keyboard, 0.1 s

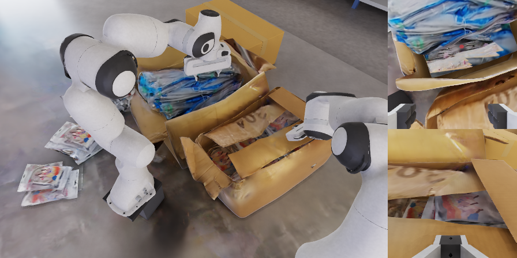R 486 928 748, -34 73 59, 84 -4 54, 0. L 58 716 868, 0 100 0, 95 0 30, 76. Camera 1257, 0 78 62, 100 0 0

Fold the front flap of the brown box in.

R> a12 r15 s9 q3 l3
